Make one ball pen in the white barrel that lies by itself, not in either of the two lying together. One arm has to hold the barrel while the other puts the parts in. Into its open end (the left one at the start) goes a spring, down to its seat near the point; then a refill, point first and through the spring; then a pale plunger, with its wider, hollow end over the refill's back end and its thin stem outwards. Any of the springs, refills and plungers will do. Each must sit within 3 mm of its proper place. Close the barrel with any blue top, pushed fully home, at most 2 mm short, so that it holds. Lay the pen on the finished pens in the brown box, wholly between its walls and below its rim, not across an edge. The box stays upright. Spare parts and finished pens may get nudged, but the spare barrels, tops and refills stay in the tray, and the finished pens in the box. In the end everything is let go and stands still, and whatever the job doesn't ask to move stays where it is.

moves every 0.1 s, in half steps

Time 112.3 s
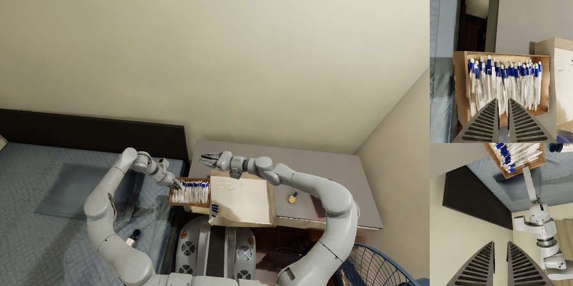C551 R485737413415536538457493410022e609672318 L455799400542591504591458497017e399692329

hold
hold
hold
hold
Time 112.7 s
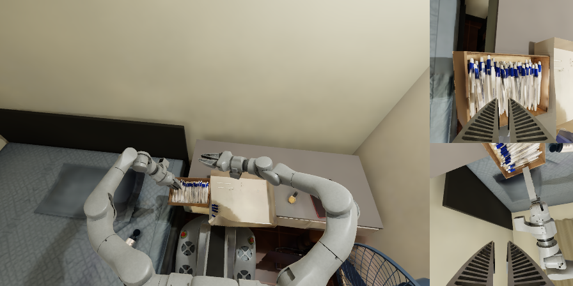C551 R485737413415536538457493410022e609672318 L455799400542591504591458497017e399692329

done
